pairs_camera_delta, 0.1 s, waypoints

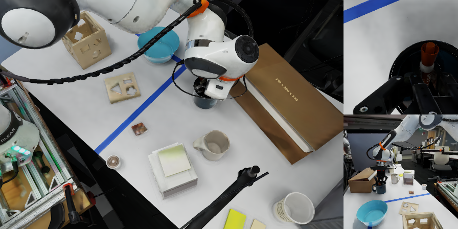R 123 -100 918, -17 16 97, 89 -41 22, 21. Camera 842, 0 -46 -89

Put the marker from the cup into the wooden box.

position x=+4 y=+0 z=-2 grip=-21
